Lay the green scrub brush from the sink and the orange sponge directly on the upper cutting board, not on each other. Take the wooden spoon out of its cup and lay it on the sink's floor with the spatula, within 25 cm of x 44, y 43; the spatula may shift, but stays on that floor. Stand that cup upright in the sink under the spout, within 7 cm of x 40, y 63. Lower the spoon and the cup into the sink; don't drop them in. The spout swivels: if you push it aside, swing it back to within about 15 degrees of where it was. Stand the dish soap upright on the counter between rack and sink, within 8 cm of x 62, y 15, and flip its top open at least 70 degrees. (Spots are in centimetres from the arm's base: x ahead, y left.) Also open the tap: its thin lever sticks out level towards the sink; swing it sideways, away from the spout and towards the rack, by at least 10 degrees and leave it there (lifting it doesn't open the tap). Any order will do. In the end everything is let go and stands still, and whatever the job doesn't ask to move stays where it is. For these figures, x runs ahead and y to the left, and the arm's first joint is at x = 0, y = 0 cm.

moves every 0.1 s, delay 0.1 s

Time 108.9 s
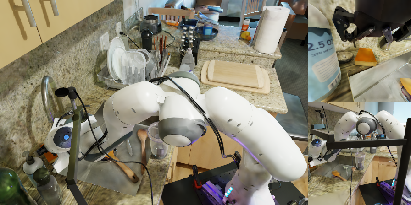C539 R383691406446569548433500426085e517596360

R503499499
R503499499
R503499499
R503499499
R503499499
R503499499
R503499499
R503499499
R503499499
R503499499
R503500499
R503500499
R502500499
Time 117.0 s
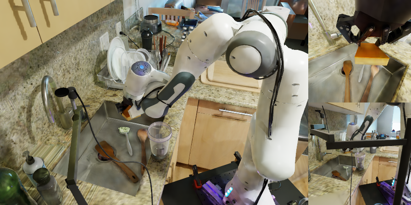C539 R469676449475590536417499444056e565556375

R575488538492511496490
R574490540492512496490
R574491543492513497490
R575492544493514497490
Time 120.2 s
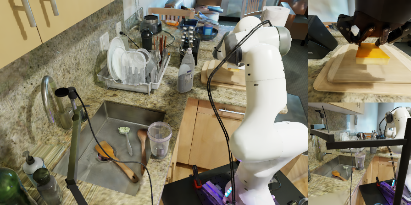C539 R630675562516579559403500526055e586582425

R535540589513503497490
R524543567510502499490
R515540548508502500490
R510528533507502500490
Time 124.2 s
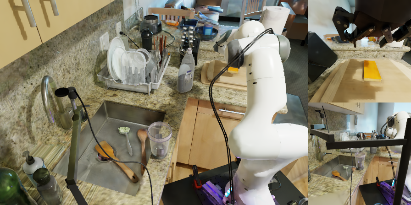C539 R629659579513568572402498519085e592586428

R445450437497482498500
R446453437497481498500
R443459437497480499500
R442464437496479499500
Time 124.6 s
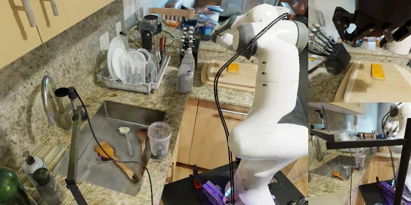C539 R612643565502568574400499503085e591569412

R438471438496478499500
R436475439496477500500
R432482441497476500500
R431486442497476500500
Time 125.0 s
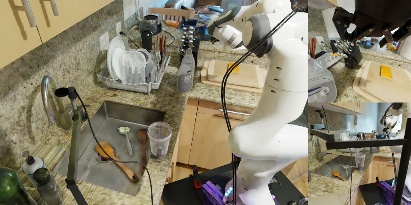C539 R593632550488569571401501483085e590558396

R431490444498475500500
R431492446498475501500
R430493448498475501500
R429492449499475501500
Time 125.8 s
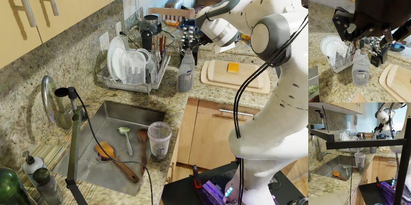C539 R556628525463571559416501446085e586551376

R499499500500497502500
R499498500500498503500
R500497501
R501496502
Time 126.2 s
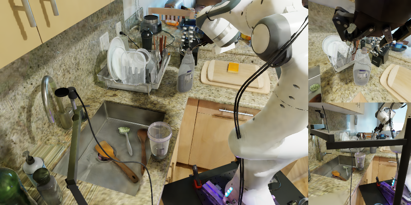C539 R555628524461571559417500445085e586551375

R500496502
R499496503
R498497502
R499499502
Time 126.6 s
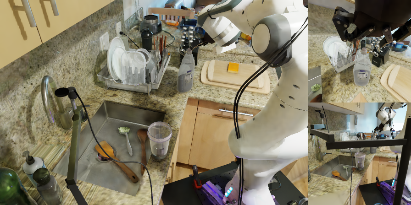C539 R556627524460571558417500444085e586551375

hold
hold
hold
R493510507500500500475
R487518514500500500475
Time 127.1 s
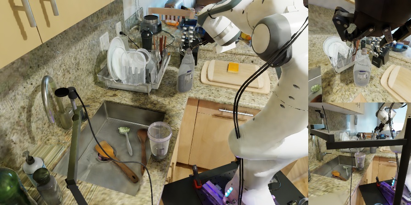C539 R556627524460570559417499444084e586551375

R481526520500501499478
R479531526500502499488
R482529528
R486525527502502499500
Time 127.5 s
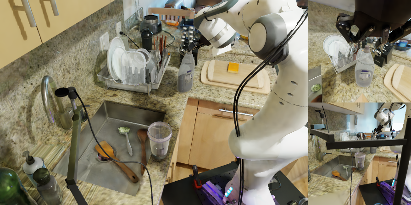C539 R551633526459571557418498443060e586552380

R492515522502503500500
R496508516502502499500
R498502512502502499500
R499500509503502499500
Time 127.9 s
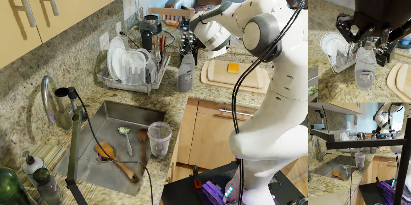C539 R548638531459572556418498443060e585554386

R499500507503502499500
R500501506502502499500
R499502505
R500503504
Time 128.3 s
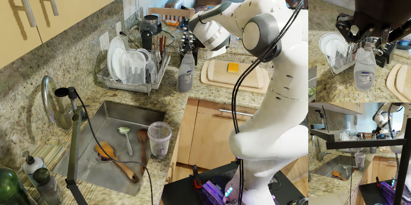C539 R548637532460571558417499444060e585555387

R500502503
hold
hold
hold
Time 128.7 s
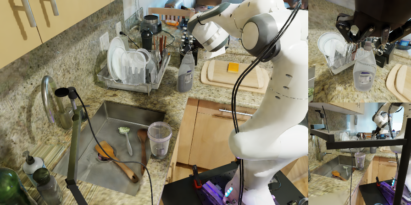C539 R548638533460571559417499445060e584555388

hold
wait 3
R501500499500500500460
R501500499500500500460
R501500499500500500460
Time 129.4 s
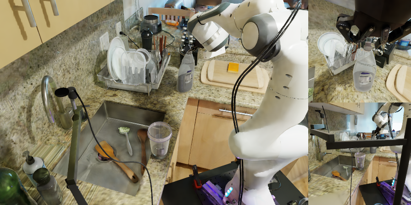C539 R548638533460571559417500445053e584555388

R501500499500500500460
R501500499500500500462
R501500499500500500470
R500500499500500500470
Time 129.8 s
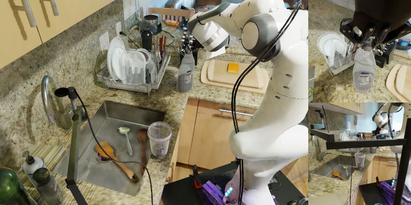C539 R548638533460571559417500445030e584555388

R500500499500500500470
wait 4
R496488494500498500490
R491477489500495500490
R475477471500486500490
R461478454500478500490
R452481440500472500490
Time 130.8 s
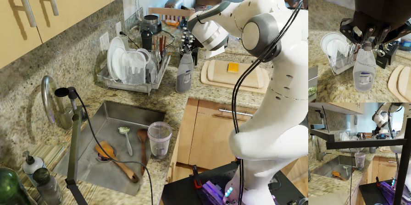C539 R544637530457571556420499440030e584554386

R448484433501470500490
R447486430501469500490
R447487430501469501490
R451491435501471501490
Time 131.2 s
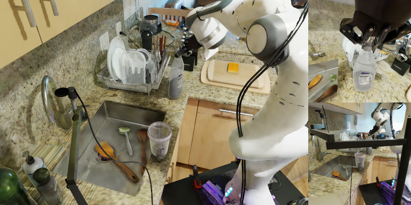C539 R528635514443572541441499419030e584552378

R455495440502473501490
R471499458502482501490
R485502474502489502490
R495502487501495502490
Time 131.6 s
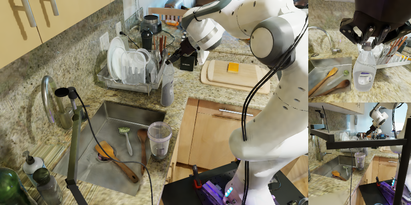C539 R516637499436572526461499408030e584551373

R499501493501497502490
R500499494501497502490
R500499494
R500499494
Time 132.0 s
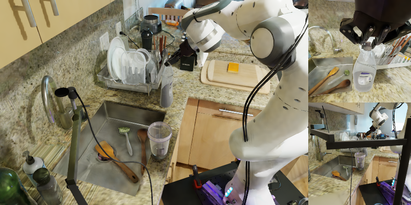C539 R515638498435571526463500407030e583551373

R500499494
R500499494
R500499494
R500500495
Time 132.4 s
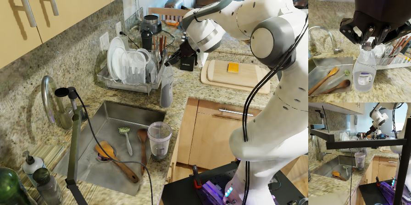C539 R515638497434571526464500407030e584551373

R499500495
R499500496
R499500497
hold
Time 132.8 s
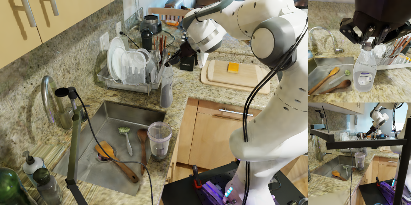C539 R515638496433570525465500406030e584551372

hold
hold
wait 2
R500497501501501504522
R499494501502501508522
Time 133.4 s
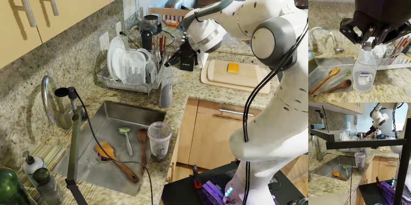C539 R515638496433570525465500406030e584551372

R499492502505500514522
R499490502508500519515
R500491502510500521506
R501492502510500522500
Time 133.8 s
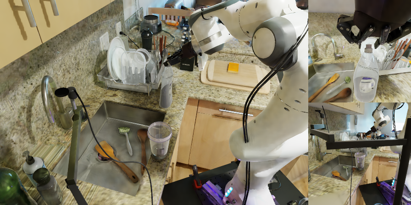C539 R514635496423557528465498406053e585551372

R501493502510500522500
R501493503510501522500
R502497504508501515500
R503503505505501507500
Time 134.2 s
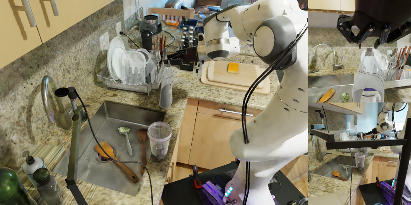C539 R513631496412534532465498406053e586551372

R502506505
R501507506
R501507505
R501508505
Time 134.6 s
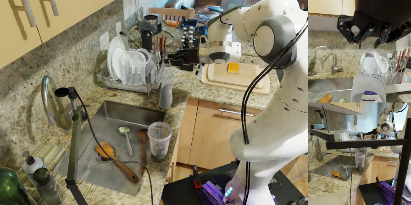C539 R514630495410529534465500406053e586551372

R501508505
R501507505
R501504505
R500501504
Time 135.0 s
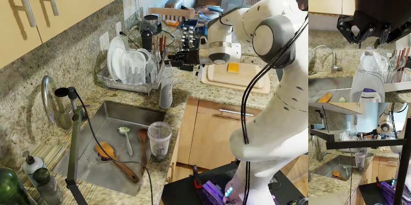C539 R514632496410529534465500406053e586551373

R499499504
R498498503
R498499502
R499500501
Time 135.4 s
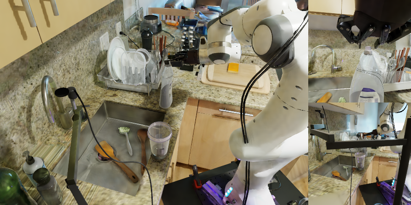C539 R514632497410529534465500406053e586551374

hold
hold
hold
R503501499499500500460
R504502498499500500460
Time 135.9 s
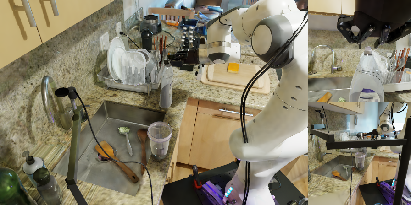C539 R514632497410529534465500406051e586551374

R504502498499500500460
R503502497499500500460
R502502496500500500470
R501501496500500500479
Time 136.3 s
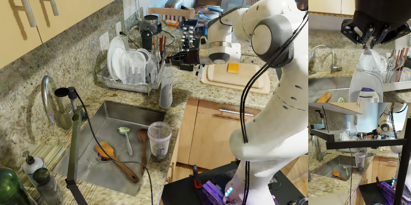C539 R514632497411529534464500407020e586551374

R500502496497500493481
R500503497494500485481
R499503497491500478481
R499504497490500474490
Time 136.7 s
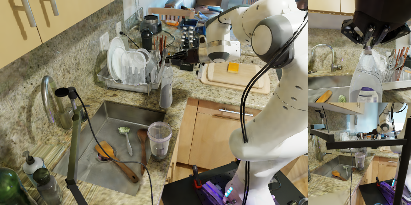C539 R514632497412535533465500406019e586551374

R498504497490501473490
R499504497490501473490
R500504498489502474490
R500504498489502474490
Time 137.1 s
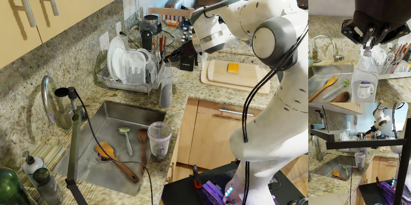C539 R513633497424559528466500406019e584551372

R499504499490502474490
R498504500490502474490
R498505502490502475490
R498505503489502475490
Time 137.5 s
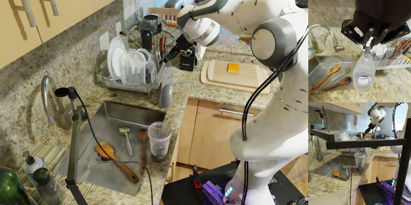C539 R512633496443579522466502406019e583551372

R500505503488501475490
R501505503488501475490
R501505503488502474490
R501505503488502474490
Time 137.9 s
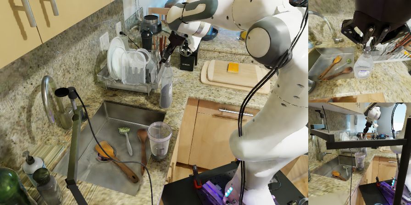C539 R512634497464592515466502406019e581552378

R501506503488502473490
R501506504488502473490
R501506504488503473490
R501506505488503472490
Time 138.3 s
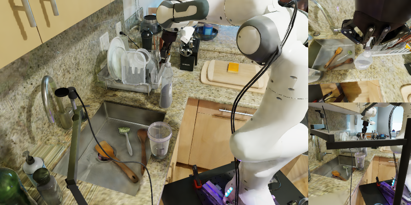C539 R511634496487599506467501406019e578556388

R501506505488503472490
R501506504489504472490
R500505505492504479490
R501504504495504486490
